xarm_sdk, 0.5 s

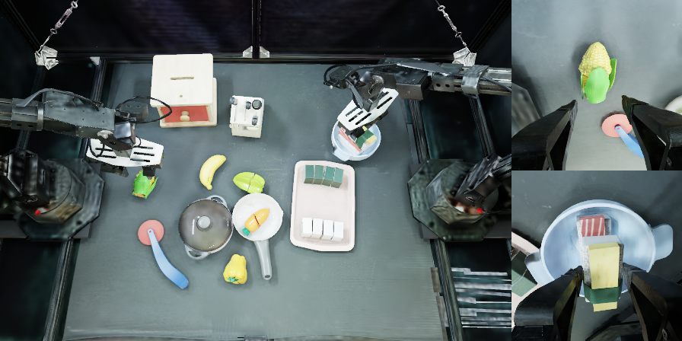R 159 -253 73, -2 -3 -100, 61 -79 1, 39. L 39 270 86, 0 0 -100, -11 -99 0, 46. Camera -303 7 900, 40 -1 -92, 0 -100 1
right.set_servo_cartesian([158.5, -253.0, 73.1, 179.3, 1.7, 37.7])
right.set_gripper_position(550)
left.set_servo_cartesian([38.6, 269.6, 86.1, 180.0, -0.3, -6.1])
left.set_gripper_position(660)

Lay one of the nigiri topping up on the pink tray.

right.set_servo_cartesian([161.2, -249.8, 108.4, 179.6, 0.9, 37.7])
right.set_gripper_position(424)
left.set_servo_cartesian([38.6, 269.7, 85.9, 180.0, -0.3, -6.1])
